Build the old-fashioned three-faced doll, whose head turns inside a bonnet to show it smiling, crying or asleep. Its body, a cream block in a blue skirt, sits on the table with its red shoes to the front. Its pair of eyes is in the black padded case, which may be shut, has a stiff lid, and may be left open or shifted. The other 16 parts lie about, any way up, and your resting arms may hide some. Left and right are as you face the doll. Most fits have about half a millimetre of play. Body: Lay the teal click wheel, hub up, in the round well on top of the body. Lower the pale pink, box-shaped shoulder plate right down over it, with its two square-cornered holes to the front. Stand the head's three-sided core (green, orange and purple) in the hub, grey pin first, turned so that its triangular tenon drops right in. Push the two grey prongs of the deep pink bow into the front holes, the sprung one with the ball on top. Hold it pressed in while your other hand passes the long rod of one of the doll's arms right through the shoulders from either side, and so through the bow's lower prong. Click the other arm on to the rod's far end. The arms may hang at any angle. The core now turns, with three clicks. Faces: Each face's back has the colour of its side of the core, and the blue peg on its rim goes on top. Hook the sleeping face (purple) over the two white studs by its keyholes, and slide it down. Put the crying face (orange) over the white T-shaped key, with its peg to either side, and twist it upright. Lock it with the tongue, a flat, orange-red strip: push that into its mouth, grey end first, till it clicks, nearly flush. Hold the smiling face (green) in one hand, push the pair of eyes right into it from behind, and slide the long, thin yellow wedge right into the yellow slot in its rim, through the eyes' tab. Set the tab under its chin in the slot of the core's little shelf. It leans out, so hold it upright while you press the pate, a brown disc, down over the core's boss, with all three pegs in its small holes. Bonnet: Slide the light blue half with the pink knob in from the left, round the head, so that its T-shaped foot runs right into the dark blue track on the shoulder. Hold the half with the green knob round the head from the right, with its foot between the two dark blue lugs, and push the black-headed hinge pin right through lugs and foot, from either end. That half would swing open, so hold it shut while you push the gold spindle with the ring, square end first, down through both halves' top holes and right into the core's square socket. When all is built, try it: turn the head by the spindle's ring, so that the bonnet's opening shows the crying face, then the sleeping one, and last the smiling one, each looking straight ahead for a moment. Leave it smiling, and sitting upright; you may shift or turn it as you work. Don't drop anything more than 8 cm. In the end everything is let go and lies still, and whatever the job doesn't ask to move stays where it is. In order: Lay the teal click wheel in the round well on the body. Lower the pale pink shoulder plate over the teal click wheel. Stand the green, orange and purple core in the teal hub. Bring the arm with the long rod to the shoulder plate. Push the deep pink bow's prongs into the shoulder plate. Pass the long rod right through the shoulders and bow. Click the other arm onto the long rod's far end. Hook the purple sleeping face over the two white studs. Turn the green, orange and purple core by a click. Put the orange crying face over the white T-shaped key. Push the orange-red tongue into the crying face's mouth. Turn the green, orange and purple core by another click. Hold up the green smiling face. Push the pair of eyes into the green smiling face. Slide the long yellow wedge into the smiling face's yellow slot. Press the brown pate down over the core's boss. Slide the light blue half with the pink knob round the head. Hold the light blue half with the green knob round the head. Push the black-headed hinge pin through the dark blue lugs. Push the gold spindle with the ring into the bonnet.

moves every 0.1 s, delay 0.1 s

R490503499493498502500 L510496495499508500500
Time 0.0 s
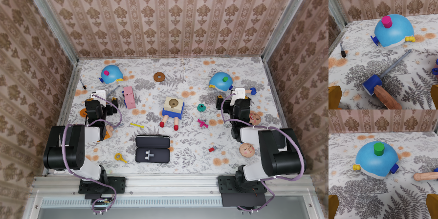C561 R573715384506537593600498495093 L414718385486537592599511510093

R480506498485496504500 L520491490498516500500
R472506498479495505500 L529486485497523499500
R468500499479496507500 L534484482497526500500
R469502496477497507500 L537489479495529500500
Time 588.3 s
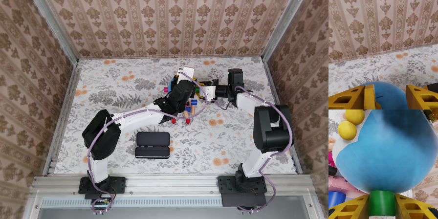C561 R530704388414538536499430572023 L517682390522525594597501477040

L490497502501492499500
L494497502502494498500
L495496501502495498500
L497496501502496498500
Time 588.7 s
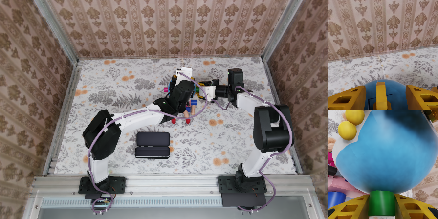C561 R530704388414537536499430572023 L514682390516525595598501483040

L499496501501497498500
L501497500
L503498500
L503500499
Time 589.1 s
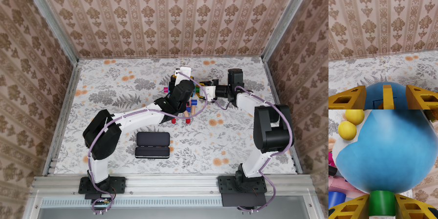C561 R530704388414537536499430572023 L513681391513524596599500487040

L502500500
hold
hold
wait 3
L500500500500501500460
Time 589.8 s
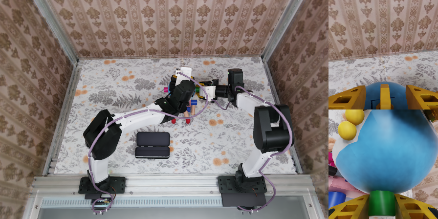C561 R530704388414537536499430572023 L514681391513524596599500486040

L500500500500501500460
L501500500500501500483
L500500500500501500493
L500500500500501500493
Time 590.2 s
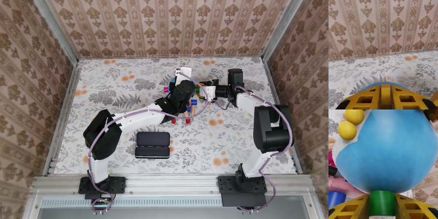C561 R530704388414538536499430572023 L513681391513524596599500486008

L500500500500501500493
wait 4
L500500501500507500493
L499500501501514501493
L502500499501521501493
L503500499501525501493
L504500498501527501493
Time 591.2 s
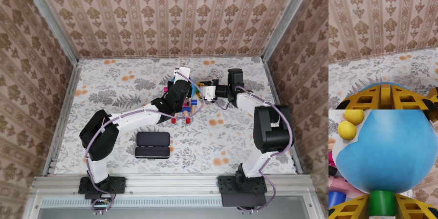C561 R530704388415538536500430572023 L514681391524524594597499475008

L504500498501527501493
L504500497501527501493
L504500497501527501493
L504500496502527501493
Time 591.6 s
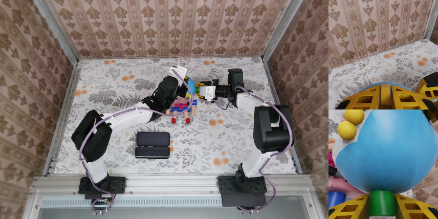C561 R530704388415538536500431572023 L515681391547524585588499452008

L504500496502527501493
L504500495502527501493
L503500495503527501493
L503500494503527501493
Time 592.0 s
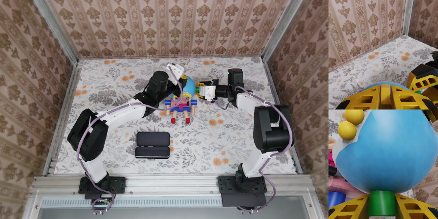C561 R530704388415538536500431572023 L516681390567525570573499432008

L503500494503527501493
L504500495502527501493
L504500496502527501493
L504500496502526501493
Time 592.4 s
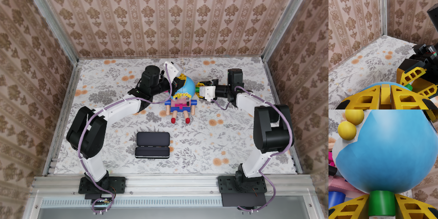C561 R529704388415538536499430571023 L516681389583524551553499415008

L504500495502526501493
L503500496501526501493
L503500495502526501493
L502500495502526501493
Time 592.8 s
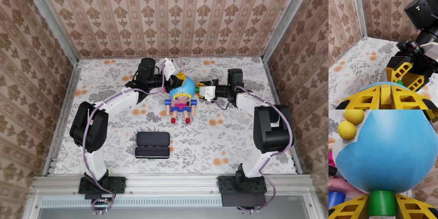C561 R530704388415538536499430571023 L517681388593523529530498405008

L502500495502526501493
L502500494502526501493
L501500494503526501493
L500501494503518500493
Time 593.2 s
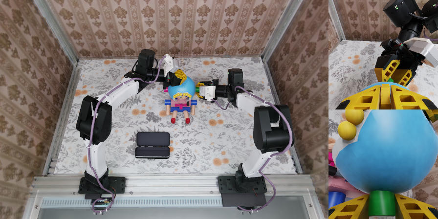C561 R530704388415538536500431572023 L517681388597524504505497400008

L500501495503511500493
L500500497503505500493
L501500498502504500493
L501500499501503500493
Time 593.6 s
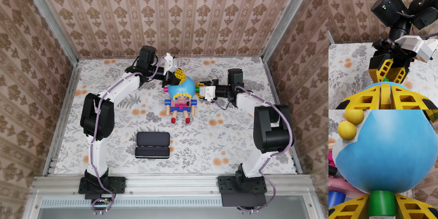C561 R530704388415537536499430571023 L517681387597524495494499400008

hold
hold
hold
hold
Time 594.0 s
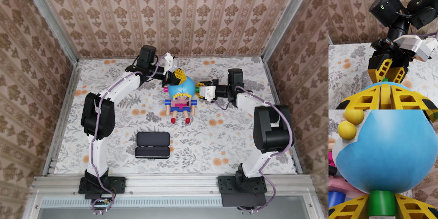C561 R530704388415537536499430571023 L517681387597524493493500400008

hold
hold
hold
R500500500500500500527 L500500500500500500537
R500500500500500500527 L500500500500500500538
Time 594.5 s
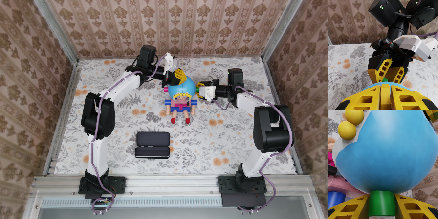C561 R530704388414538536499430571025 L517681387597524492492500400013

R500500500500501500523 L500501500500500500527
R500496504 L499503499
R500495505 L499503499
R500495505 L499503499
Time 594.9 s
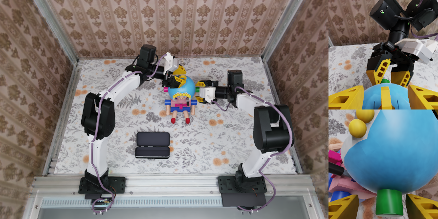C561 R530706387414539534498431573049 L517680387597523492492501400045

R500495505 L500503499
R500495505 L500503499
R500495504 L500503499
R500496504 L499503499
R501497503 L499503499
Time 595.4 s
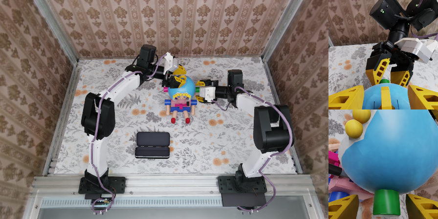C561 R530705387414538535499431572049 L517680387597523492492502400045

R508495500 L493501500
R515493498 L487500500
R522490493 L478497499
R528488489 L470495497
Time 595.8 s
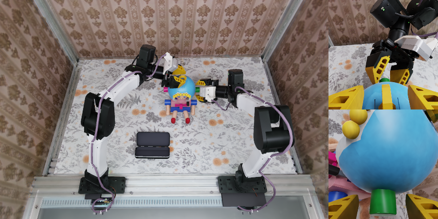C561 R531704387415537536500430571049 L516681388597523493492502400045

R530488485 L466491493
R526489482498498500500 L468486488
R521491482497497500500 L472480485
R513493485498496501500 L481478483
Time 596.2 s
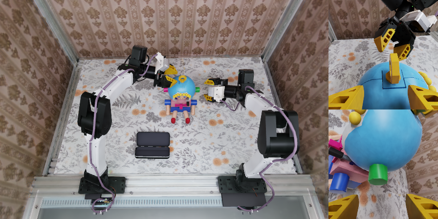C561 R540701386416538539501429570049 L507683390597524494494500400045

R511492487498496501500 L483479483
R511492488499496502500 L485482484
R511490489499497502500 L484483486
R511489490499497502500 L484482486
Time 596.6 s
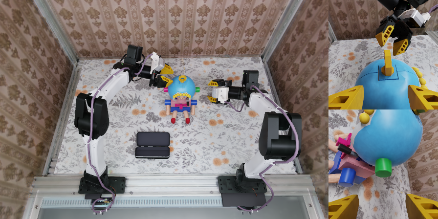C561 R543700383416539538499430571049 L503681389597524493493501400045

R509489491499497502500 L485481486
R509489491499497502500 L486480486
R509490490499498502500 L487479486
R507491490499498502500 L489479486
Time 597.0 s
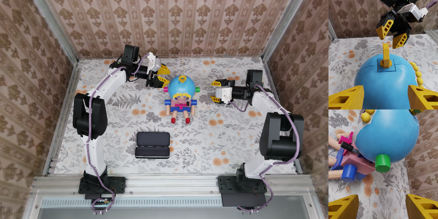C561 R546699382416539538499430571049 L500682388597524493493500400045

R504491492499498502500 L492479487
R502492493499498503500 L494478487
R502493494499498503500 L495478488
R502493495499498503500 L495478489
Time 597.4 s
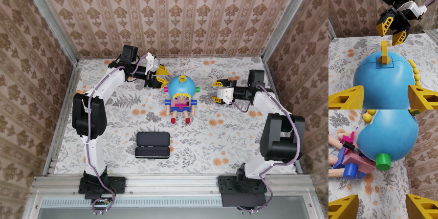C561 R547698382416539538499429571049 L498682388597525493493499400045

R502493495499498503500 L495478489
R501494496 L496480491
R500496496 L498486494
R499498497 L500494498
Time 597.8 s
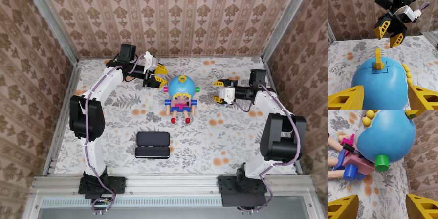C561 R548697381415538537499429571049 L497677385597524492492501400045

hold
L501501502
L501501502
L501502502
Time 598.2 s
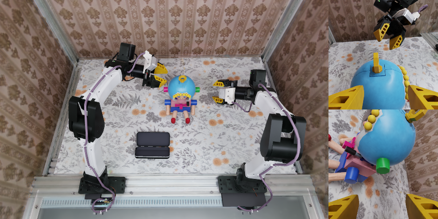C561 R548697380414537536499430571049 L497676385597523492492501400045

L500503502
L500503502
L500503502
L500503502
L500504501
L500504501
L500505501
L500504501
L500504501
L500504501
L500504501
L500504501
L500504501
L500504501
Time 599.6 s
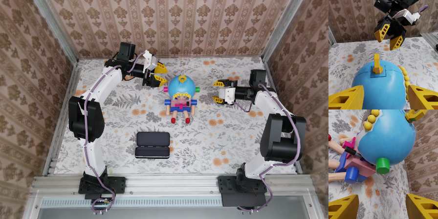C561 R548697380414537536499430571049 L497675385597523492492501400045

L500503500
L500501500
hold
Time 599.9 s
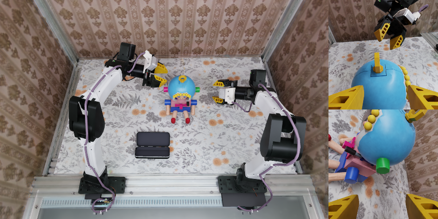C561 R548697380414537536499430571049 L497676385597523492492501400045

done
